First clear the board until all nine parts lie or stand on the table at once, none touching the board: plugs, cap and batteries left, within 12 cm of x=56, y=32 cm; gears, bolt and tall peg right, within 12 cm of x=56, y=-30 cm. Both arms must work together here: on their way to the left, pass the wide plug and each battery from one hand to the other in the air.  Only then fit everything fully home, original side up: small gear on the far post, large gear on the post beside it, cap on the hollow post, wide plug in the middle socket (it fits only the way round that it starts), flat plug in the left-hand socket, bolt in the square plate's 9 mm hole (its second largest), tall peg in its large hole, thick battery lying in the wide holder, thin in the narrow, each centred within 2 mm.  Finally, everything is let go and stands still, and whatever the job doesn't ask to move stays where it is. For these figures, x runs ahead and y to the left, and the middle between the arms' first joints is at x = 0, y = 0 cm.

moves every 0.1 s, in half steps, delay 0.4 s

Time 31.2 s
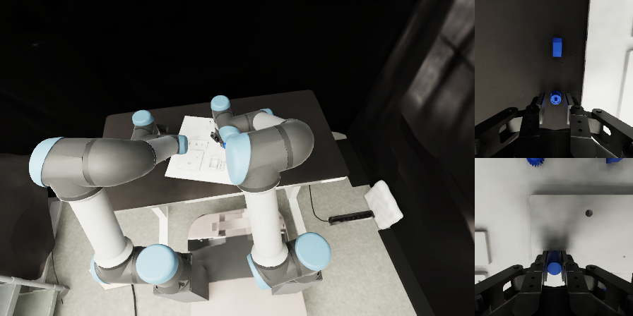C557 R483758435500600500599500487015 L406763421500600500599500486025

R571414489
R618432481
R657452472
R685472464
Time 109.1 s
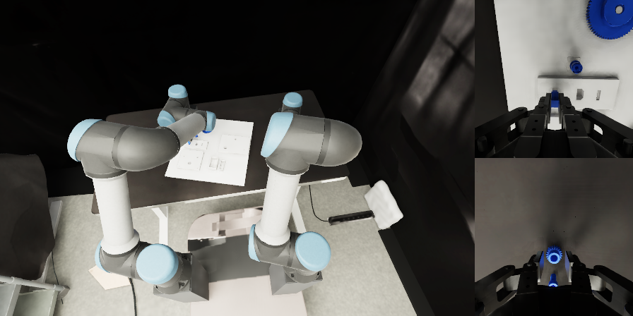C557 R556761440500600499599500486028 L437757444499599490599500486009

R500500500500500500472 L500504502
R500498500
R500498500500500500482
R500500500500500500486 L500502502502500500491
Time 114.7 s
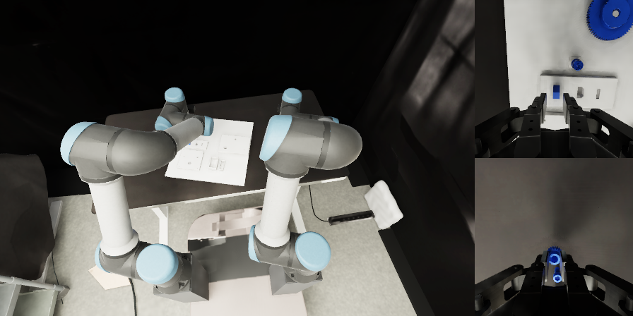C557 R552754441500600499599500486014 L435753443500600499600500493022

R298476575506508502490 L372478500502376500500
R296480574506506502490 L370480500502374500500
R294482574506506502490 L370482500502374500500
R294482574504506502490 L370484500502372500500
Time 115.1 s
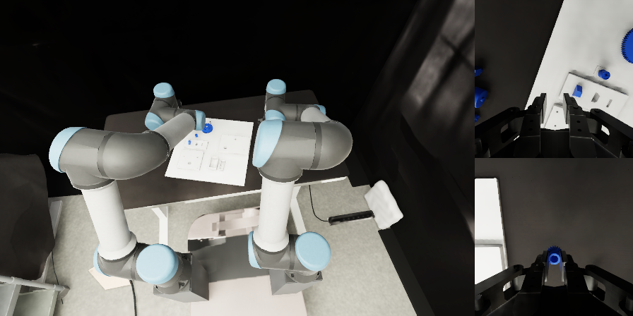C557 R532748449499600502599501483014 L424748443500600499594500533022

R294482574504506502490 L376494500500380500500
R294482574504506502490 L384506501500388500500
R294484574506508502490 L404526501500410500500
R294486572506508502490 L424542500500428500500
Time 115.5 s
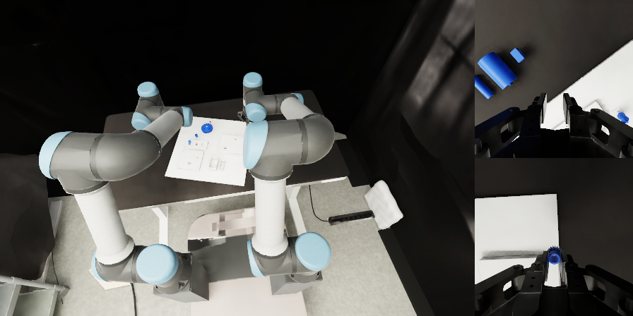C557 R511746457499600504598502481014 L410746442500600500570500572022

R310504568506506502490 L448546500500452500500
R327522561504506502490 L468544502500472500500
R372546544 L482534503500484500500
R409564529 L488526501500492500500
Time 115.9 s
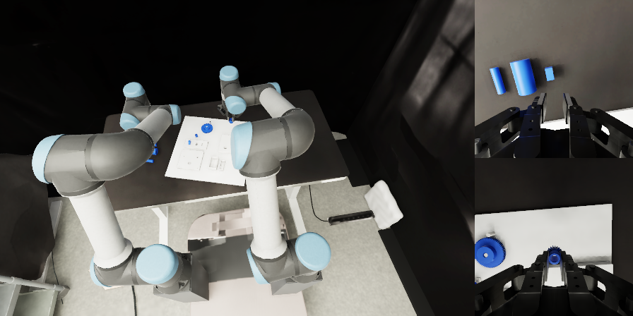C557 R484743468498600506597503478014 L396748442500600500526500597022

R447564516 L492516499
R469558510 L494510500
R484542505 L496504500
R492530503 L496502500
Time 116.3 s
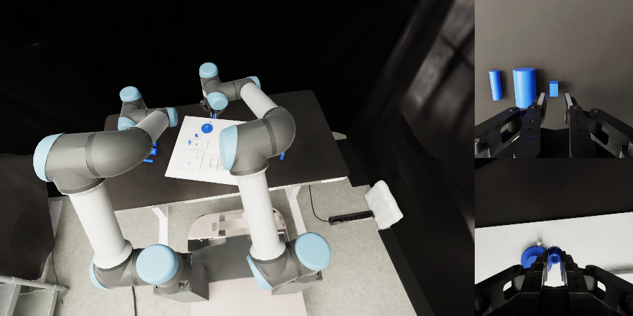C557 R465747474497600507597504476014 L392753443500600500515500599022

R494518504 L496500500
R496510502 L496500500
R496508500 L496500500
R496504500
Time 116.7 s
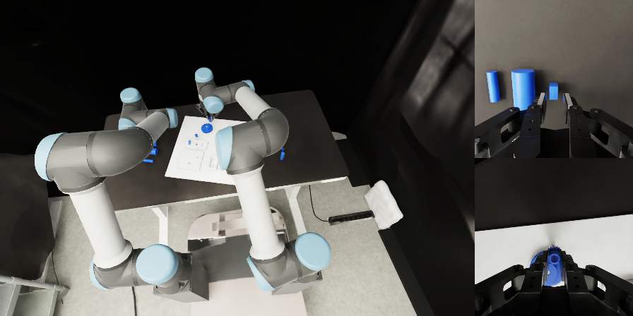C557 R462753475497600507597505475014 L392754443500600500514500599022

R496504500
hold
hold
hold
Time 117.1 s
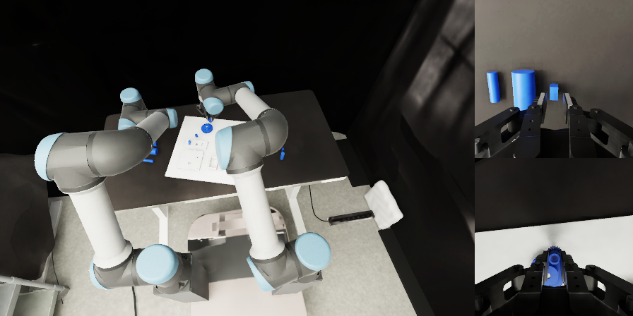C557 R462754476497600507597505475014 L392754442500600500514500599022

hold
hold
hold
L500508500
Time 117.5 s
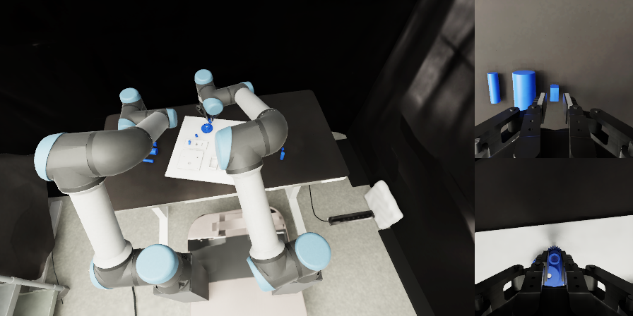C557 R461755475497600507597505475014 L392754442500600500514500599022

R502500500 L500518500
R502502500 L500532500500502500500
R502504500 L500544498
R502504500 L500544498
R502506500 L500542496
R502506500 L500532496
R502506500 L500524496
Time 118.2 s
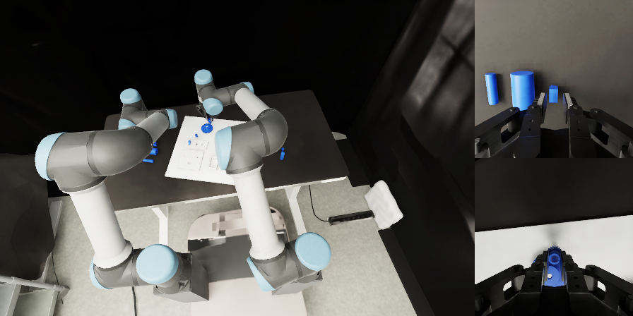C557 R461755475497600508597505475014 L392756443500600500514500599022

R502506500 L500516496
R502506500 L500512496
R502504502 L500508496
R500504502 L500506496
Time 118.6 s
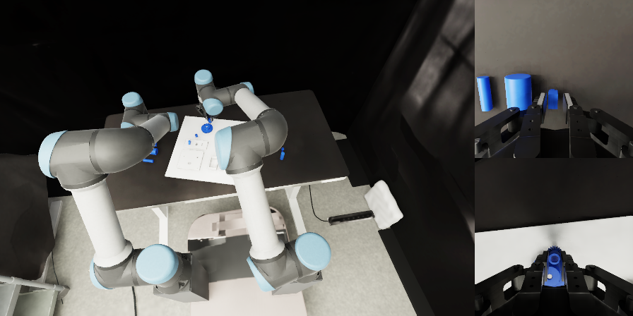C557 R461755476497600508597505475014 L392761443500600500514500599022

L500504496500502500478
L500504496500502500478
R500500504 L500502498500502500478
hold
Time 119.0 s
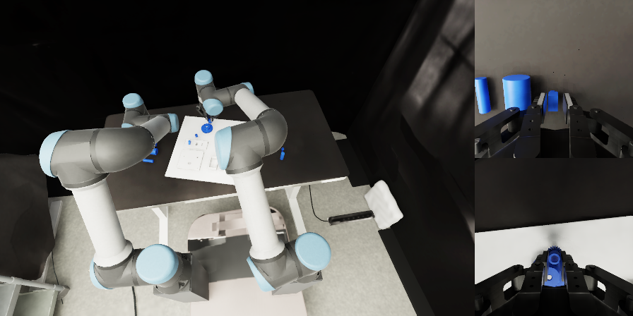C557 R461756476497600507597505475014 L392762443500600500514500599022

R500500504496500500490 L500500500500500500485
R498500502494500498490 L500500500500500500488
R498502502490500497490 L500500500500500500488
R498502502488500497490 L500500500500500500488
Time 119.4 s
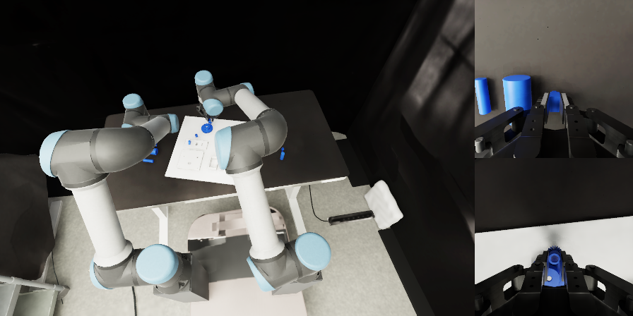C557 R461756476497600507597505475014 L392762442500600500515500599012

R498502500488500497490
R498502500488500495490
R500502500490500497490
R500502500494500498490
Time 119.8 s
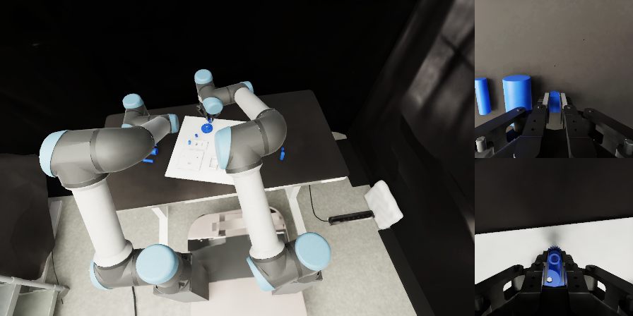C557 R461756476498600505597503475014 L392762442500600500515500599012

hold
hold
hold
hold
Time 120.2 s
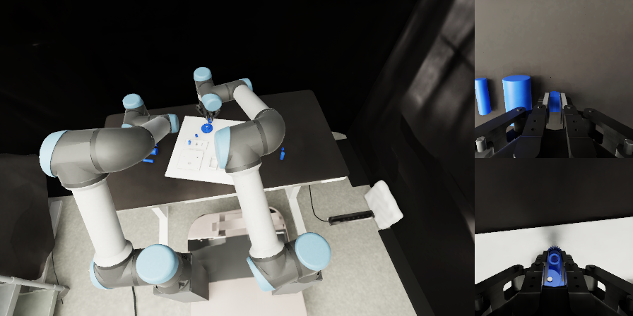C557 R461756477499600500597501475014 L392762442500600500515500599012

hold
R500508498
R500516498
R500522500
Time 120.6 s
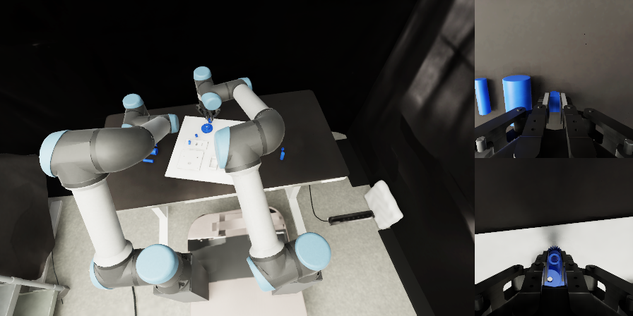C557 R461756477500600500597500475014 L392762442500600500515500599012

R500526500
R500524500
R500520500
R500514500
R500508500
R500506500
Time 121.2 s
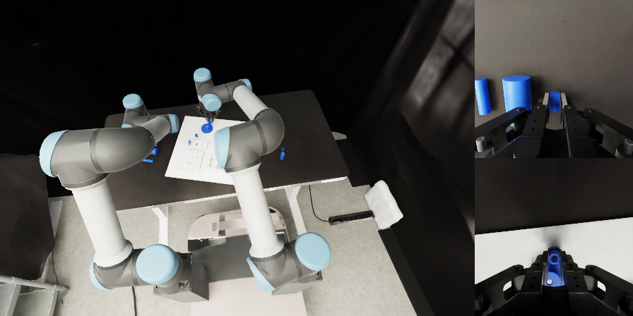C557 R461759477500600500597500475014 L392762442500600500515500599012

hold
hold
hold
hold
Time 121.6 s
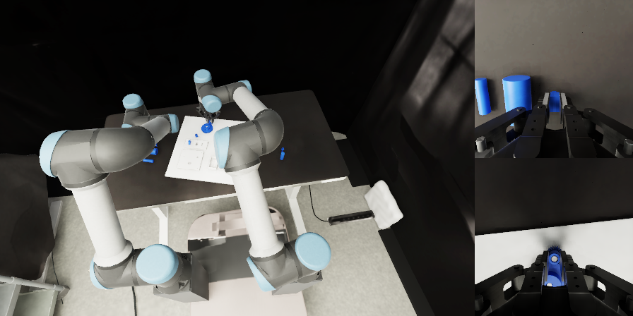C557 R461760477500600500597500475014 L392762442500600500515500599012

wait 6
R500502498500500500514
R500502498500500500513
R500502498500500500513
R500502498500500500513
R500502498500500500511
hold
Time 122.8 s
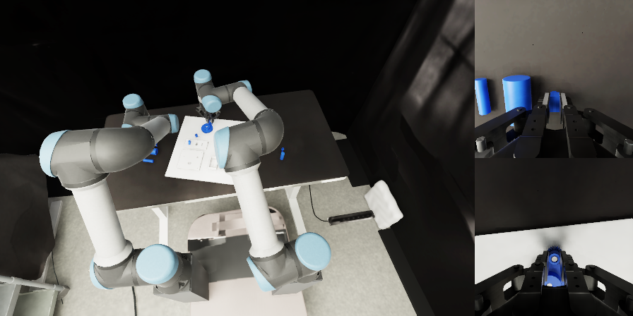C557 R461760477500600500597500475014 L392762442500600500515500599012

hold
hold
hold
hold
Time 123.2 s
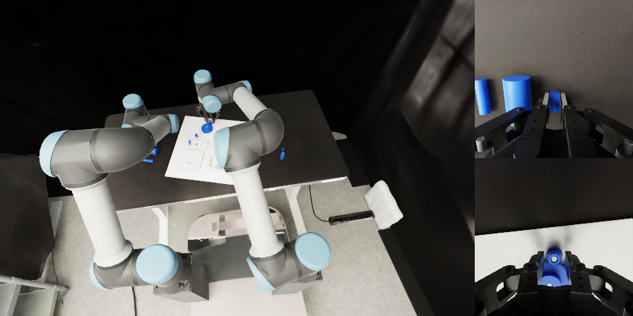C557 R461761477500600500597500475028 L392762442500600500515500599012

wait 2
R500486502 L500486498
R500474502 L500474498
R508448497 L508442499500504500490
R517422493 L514410501500510500490
R552416478 L544402503498536500490
R585416460500496500500 L574402504498558498490
R625436441 L608420504496586498490
R652452428500494500500 L632438504494606496490
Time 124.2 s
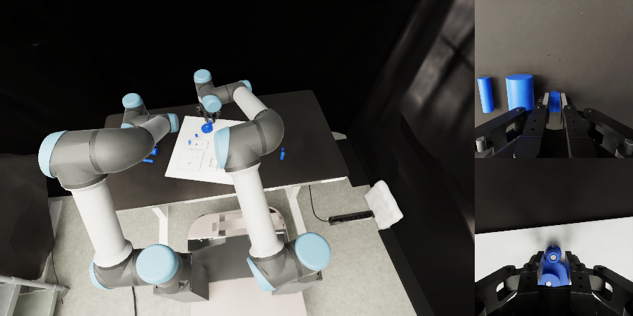C557 R461758476500600499597500475028 L392759442500600499516501599012

R673466417500494500500 L648454505494620496490
R683476412502494500500 L658464504494626494490
R688482408502494500500 L662468505494630494490
R690484406502494500500 L666470505492632493490
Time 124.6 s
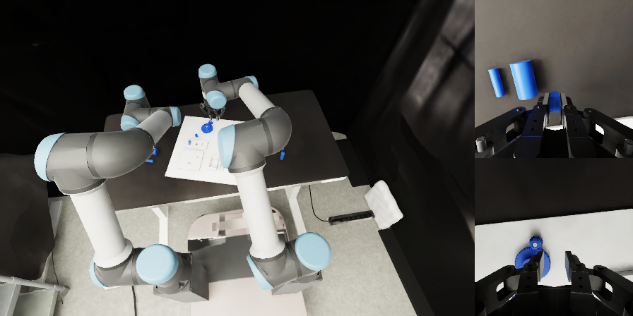C557 R472749471500600499597500476028 L401749442501600497541502591012

R690484406502492500500 L666474505492632493490
R690486406500492500500 L664478503492630495490
R690486406500492500500 L648498503494618496490
R690486406500494500500 L632518502496604496490
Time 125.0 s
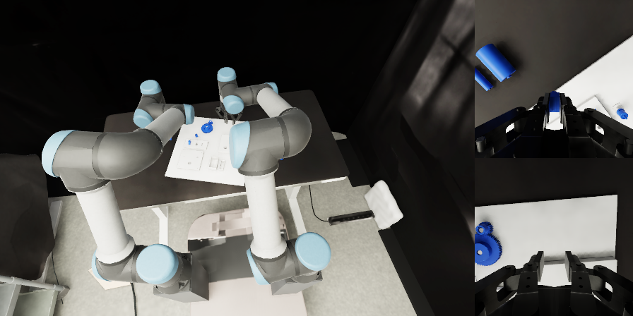C557 R494747460500600499598500479028 L420746442501600493582503557012

R690486406502494500500 L596546503496576496490
R690486406502494500500 L568570503498552498490
R685496410502494500500 L540570503498530498490
R679506412502494500500 L524564502500516500490
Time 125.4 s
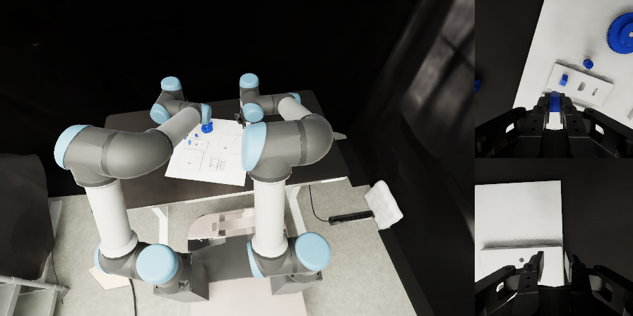C557 R517746449500600499598500482028 L438745442499599490600502508012

R644526429 L512548501500508500490
R613542443 L508534501
R573546464 L506520500
R544544479 L504510502
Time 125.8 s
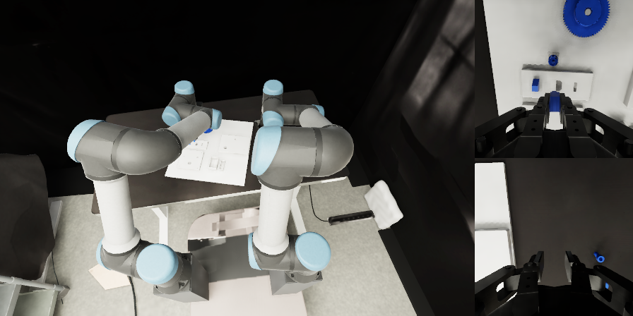C557 R540745438500600499599500484028 L445753442498599489599501488012

R523534490 L504504502
R510526495 L504502502
R506516498
R502510498
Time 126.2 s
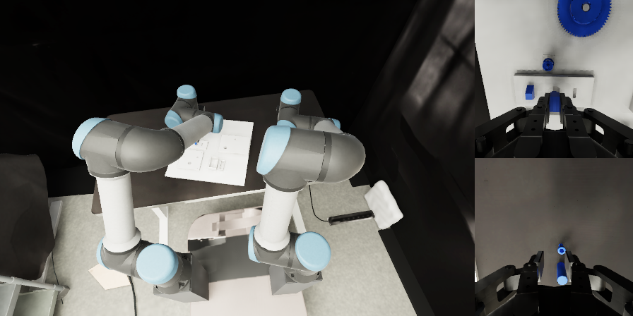C557 R552749432500600500599500486028 L446757442497599490599501486012

R502506500
R502504500
hold
hold
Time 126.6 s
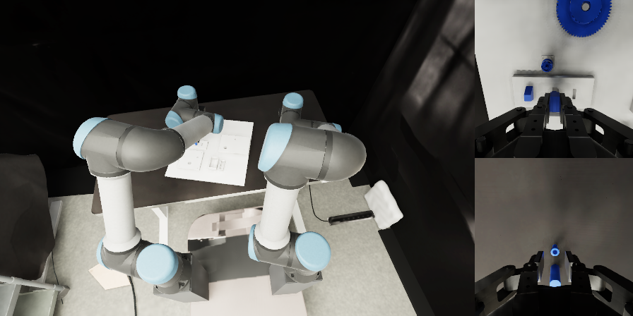C557 R554753431500600500599500486028 L446757442497599489599501486012

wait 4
L498502498
L498504500
L498506500
L500508500
L498508498
L498508498
L498508498
L498508498
L498508498
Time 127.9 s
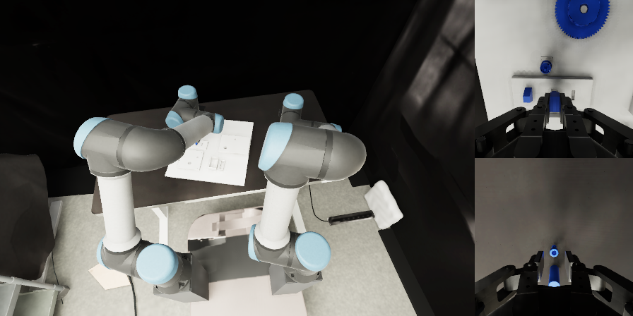C557 R554753431500600500599500486028 L447758442497599490599501486012

L498506498
L500506500
L500504500
hold
L500502500
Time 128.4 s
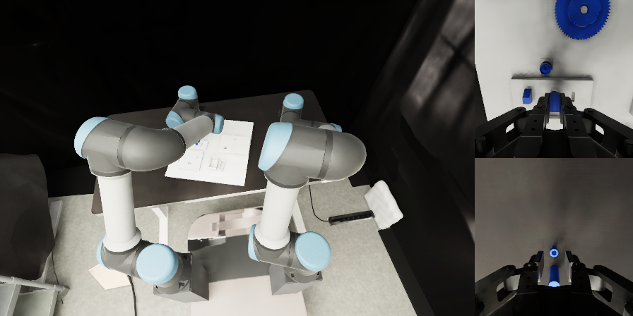C557 R554753431500600500599500486028 L447758443497599490599501486012

L500502500500498500490
L500502500502498498490
L500502500506498498490
L500502500508500497490
L500502498512500497490
L500498498514500495490
L500498498514500495490
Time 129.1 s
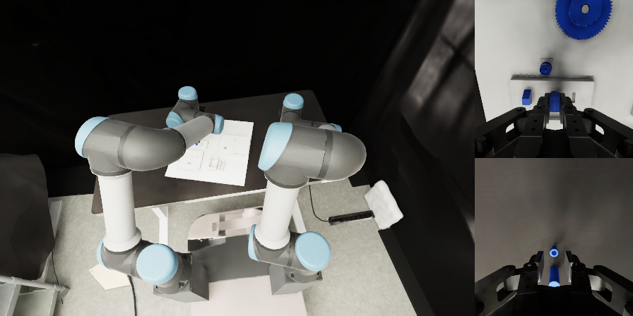C557 R554753431500600500599500486028 L447759443498599490599501486012

L500496498514500495490
L500494500512500497490
L500494500508500499490
L500494500
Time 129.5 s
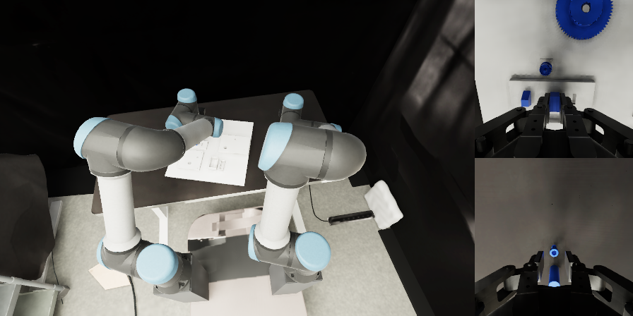C557 R554753431500600500599500486028 L447760442499600495599500487012

L500492500
L500492500
L500492500
L500494502
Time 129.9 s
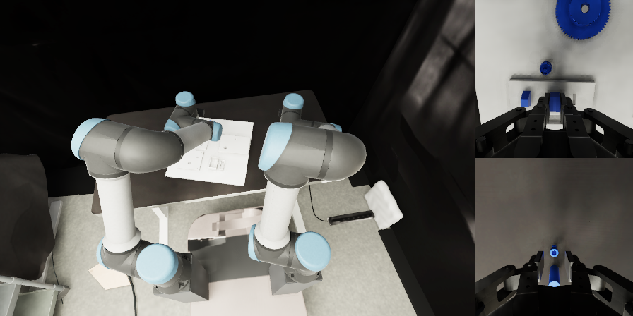C557 R554753431500600500599500486028 L446760442500600499599500487012

hold
hold
hold
hold
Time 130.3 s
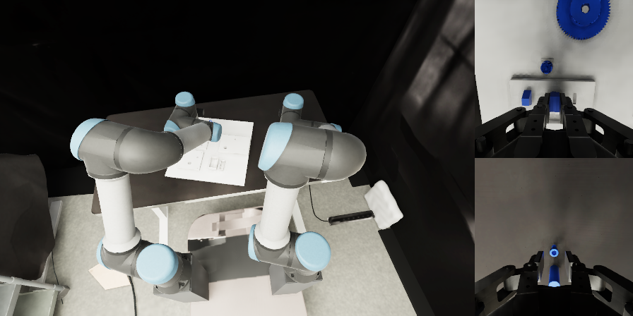C557 R554753431500600500599500486028 L446760442500600500599500487012

L500504500
L500508500
L500510500
L500512500
L500514500
L500512498
L500510498500500500514
L500508498500500500513
L500508498500500500513
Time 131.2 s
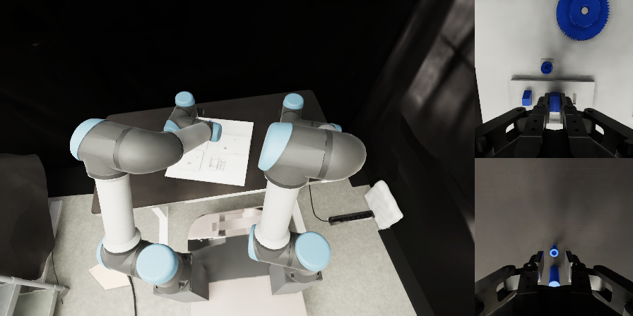C557 R554753431500600500599500486028 L446760442500600500599500487012

L500508498498500500513
L500506498498500500513
L500504498
hold
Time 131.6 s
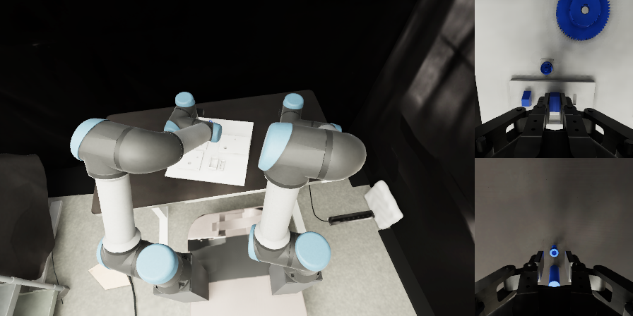C557 R554753431500600500599500486028 L446760442500600500599500487012

hold
hold
hold
L500496502
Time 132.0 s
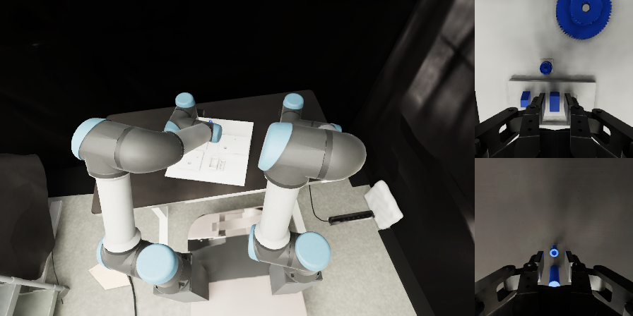C557 R554753431500600500599500486028 L446761442500600500599500487025

hold
hold
L498484502
L498472502
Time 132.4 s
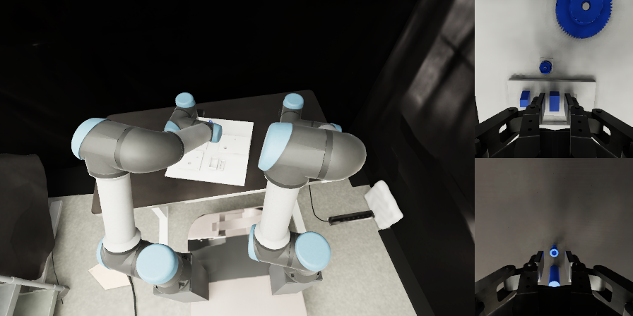C557 R554753431500600500599500486028 L446761442500600499599500487025

L490444499
L482418499
L439412489502500500510
L399414480502500500510
L354434473502500500521
L322452464502500500521
L301468458500500500527
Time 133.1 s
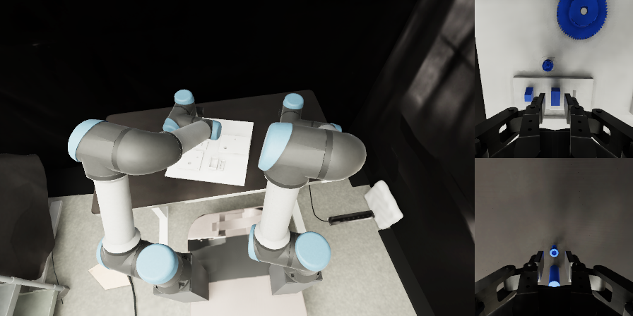C557 R554753431500600500599500486028 L446756442500600499599500486025

L287476455500500500522
L285488453500500500527
L285496453500500500521
L319520458500500500520
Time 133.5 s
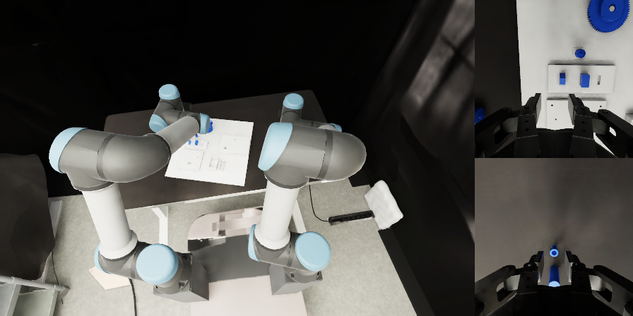C557 R554753431500600500599500486028 L428747439500600500599500486040

L352540464500500500514
L402548474500500500509
L439552483
L467544489
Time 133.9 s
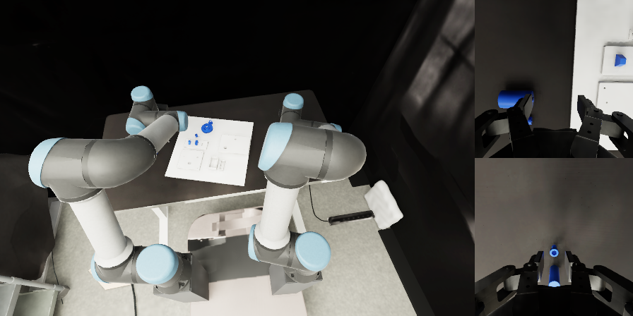C557 R554753431500600500599500486028 L402746434500600500599500486061

L483536493
L492524493
L496516494
L498512494
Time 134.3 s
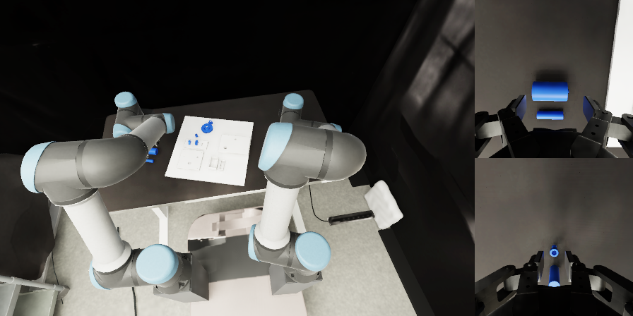C557 R554753431500600500599500486028 L391750432500600500599500486070

L498508496
L498508496
L498506496
L498504496
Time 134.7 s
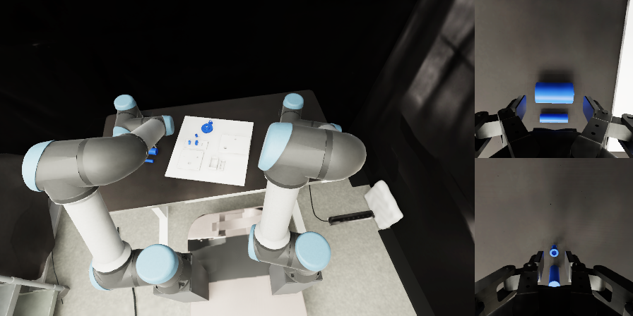C557 R554753431500600500599500486028 L390753432500600500599500486070

hold
hold
hold
hold
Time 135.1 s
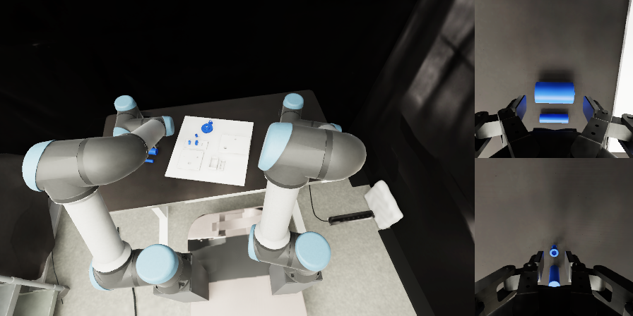C557 R554753431500600500599500486028 L390753431500600500599500486070

hold
L500512502
L500526502
L500538502
L500544500500498500500
L500538500
L500532500
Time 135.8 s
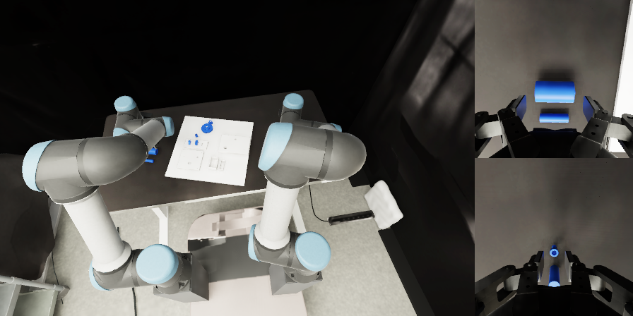C557 R554753431500600500599500486028 L390754431500600500599500486070

L500522500
L500514500
L500508500
hold
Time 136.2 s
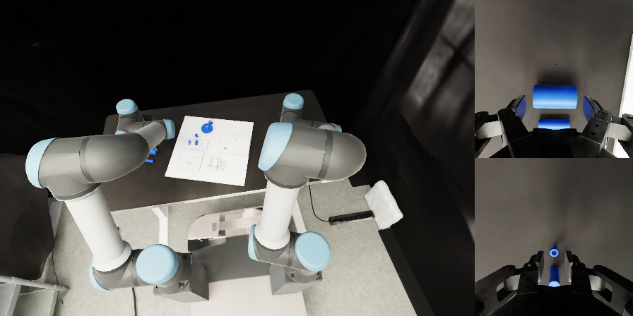C557 R554753431500600500599500486028 L390759431500600500599500486070

L500502500500498500460
L500500500500500500460
L500498500500500500460
hold
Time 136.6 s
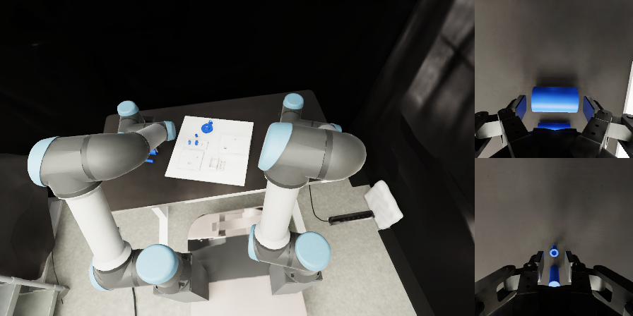C557 R554753431500600500599500486028 L390761431500600500599500487070

L500496500500500500460
L500498500500500500460
L500498500500500500460
L500498500500500500460
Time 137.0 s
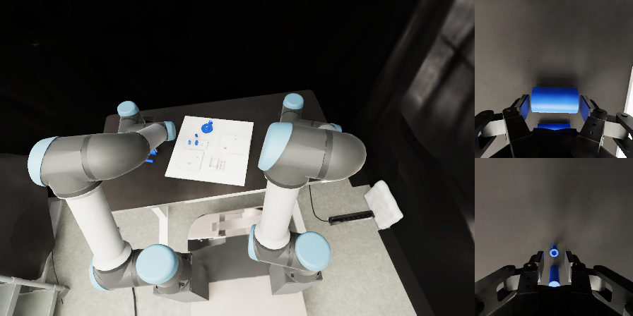C557 R554753431500600500599500486028 L390761431500600500599500487055

L500484500
L500472500
L516448497500490500490
L535426495502480500490
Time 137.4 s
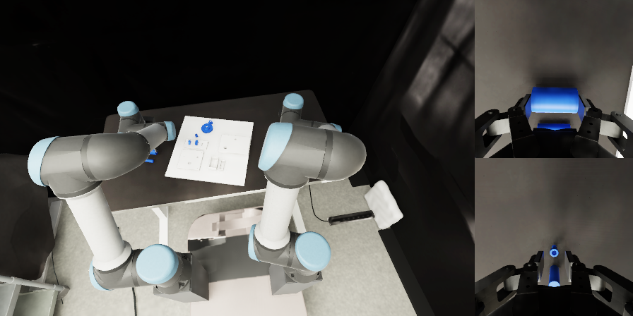C557 R554753431500600500599500486028 L390761431500600500599500487055

L579422486502456500490
L622426477502434500490
L661442466502412500490
L686454458500398500490
L702466455500390500490
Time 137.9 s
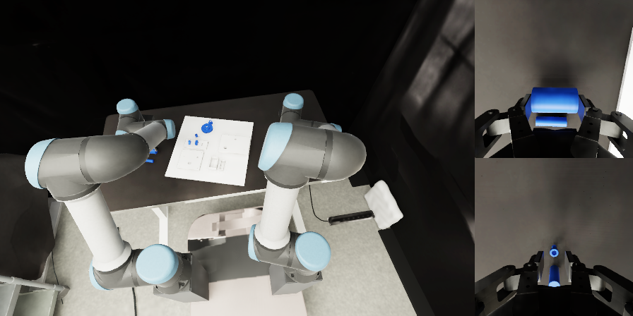C557 R554753431500600500599500486028 L392755430500600499600500493055

L708472452500384500490
L712474450500382500490
L714476450500382500490
L715476448500382500490
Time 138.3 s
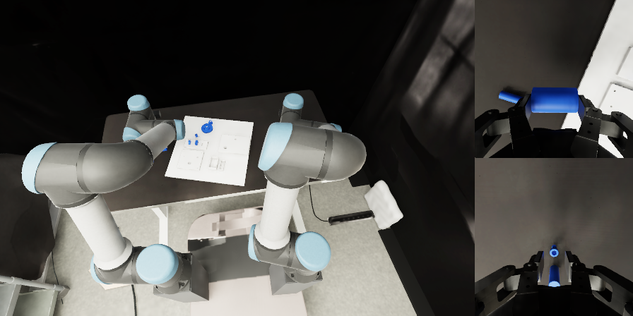C557 R554753431500600500599500486028 L411748426500600500596500530055

L715478448502382500490
L704490452502388500490
L696502453502392500490
L653526464500416500490
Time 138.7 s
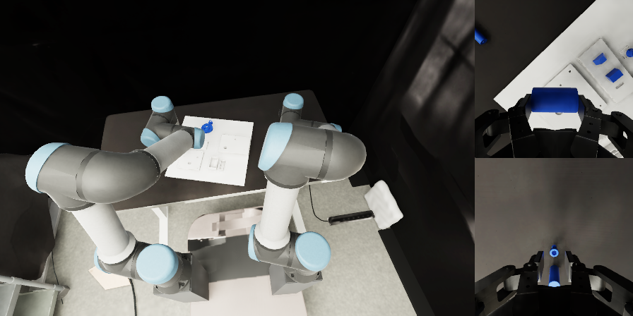C557 R554753431500600500599500486028 L436745420500600500570500572055

L616548473500436500490
L574554482500460500490
L543554489500478500490
L525542494500490500490
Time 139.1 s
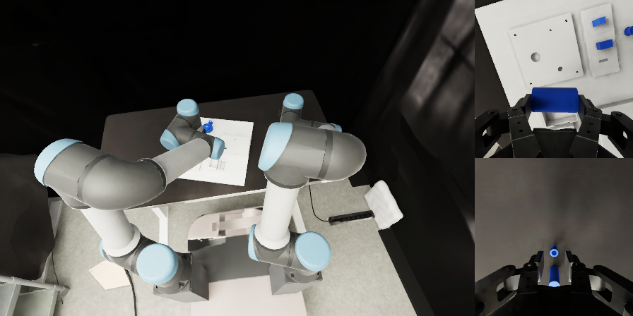C557 R554753431500600500599500486028 L460745415500600500530500595055

L512532497
L508520499
L506514498
L504508498
